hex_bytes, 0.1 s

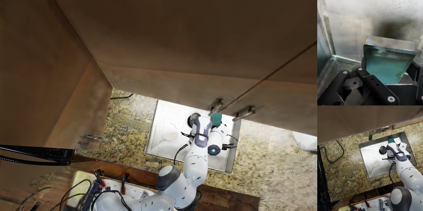R 361 1710 197, 23 83 51, -97 21 9, 61. Camera 1761, 0 98 18, 100 0 0

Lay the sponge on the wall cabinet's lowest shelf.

7C386D7087F783D877BF1
